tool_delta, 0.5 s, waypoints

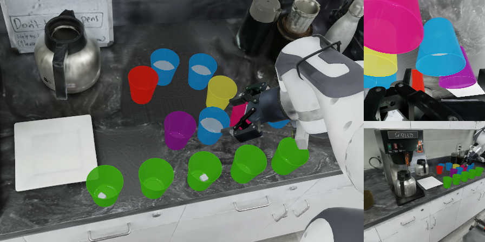R 227 743 502, -60 78 19, -29 1 -96, 88. Camera 854, 13 83 54, 99 -15 0

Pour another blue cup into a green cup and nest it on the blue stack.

R505500505497501499500
